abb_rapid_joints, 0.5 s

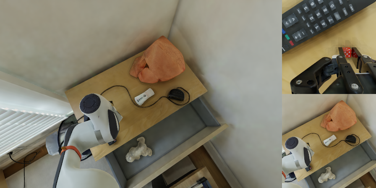R joints 24 37 -21 -106 21 141 104, 637 42 19, 0 0 -100, 92 -40 0, 21. Camera 490 -70 750, 24 -13 -96, -47 -88 0
MoveAbsJ [23.8,37.0,-21.2,-106.2,20.7,140.6,104.3], vmax, fine, tool0;
g_MoveTo 20.7;

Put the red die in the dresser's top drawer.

MoveAbsJ [25.2,31.5,-22.8,-109.8,18.6,138.8,104.1], vmax, fine, tool0;
g_MoveTo 0.0;
